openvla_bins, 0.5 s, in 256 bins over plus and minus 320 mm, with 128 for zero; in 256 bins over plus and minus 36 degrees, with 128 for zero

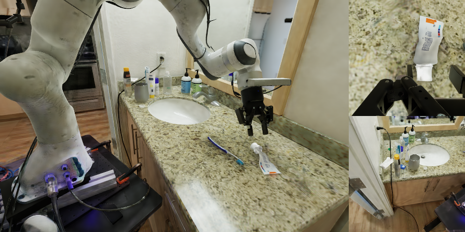R 300 61 616, 10 98 -14, -98 7 -19, 57. Camera 392, 2 -90 -43

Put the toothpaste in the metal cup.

128 143 135 128 129 128 167
